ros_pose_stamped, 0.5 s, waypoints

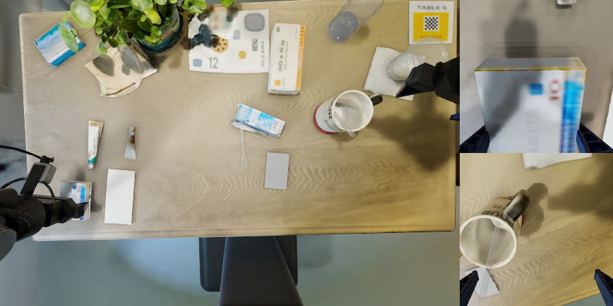R 388 -313 245, 0 0 -100, -40 -91 0, 103. L 183 463 35, -1 0 -100, -13 -99 0, 70. Camera 333 25 699, -5 2 -100, -3 -100 -2
right_pose: {position: {x: 0.3879, y: -0.3134, z: 0.2446}, orientation: {x: 0.978, y: -0.206, z: -0.001, w: 0.000}}
right_gripper: {position: 0.1025}
left_pose: {position: {x: 0.1828, y: 0.4628, z: 0.0347}, orientation: {x: 0.998, y: -0.063, z: -0.005, w: 0.001}}
left_gripper: {position: 0.0697}

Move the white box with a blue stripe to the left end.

right_pose: {position: {x: 0.3879, y: -0.3136, z: 0.2444}, orientation: {x: 0.978, y: -0.207, z: -0.001, w: 0.000}}
right_gripper: {position: 0.1034}
left_pose: {position: {x: 0.1838, y: 0.4628, z: 0.0222}, orientation: {x: 0.998, y: -0.062, z: -0.003, w: 0.000}}
left_gripper: {position: 0.0658}
